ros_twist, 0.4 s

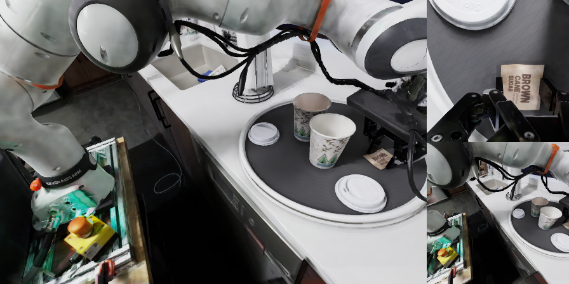R 700 -348 31, -1 0 -100, 12 99 0, 48. Camera 253 -518 447, 21 72 -67, 90 -41 -15

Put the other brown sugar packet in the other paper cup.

twist: {linear: {x: -0.003, y: 0.003, z: 0.177}, angular: {x: 0.00, y: 0.00, z: 0.00}}
gripper: {position: 0.048}
